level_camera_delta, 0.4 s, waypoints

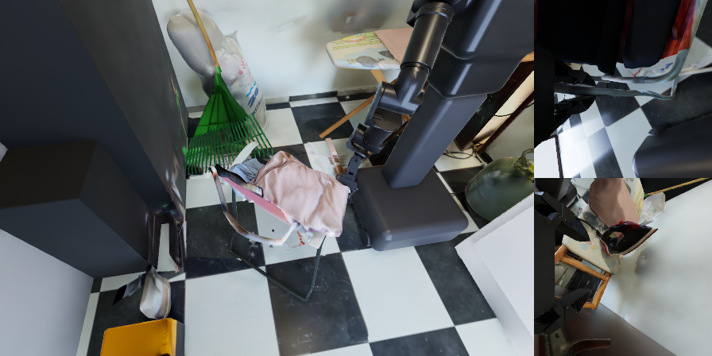R 1224 458 1252, -49 58 65, 78 -3 62, 94. L 317 1043 617, -23 87 -45, 89 0 -45, 19. Camera 651, -1 81 59, 100 1 0

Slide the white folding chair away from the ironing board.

L505497478498500500481
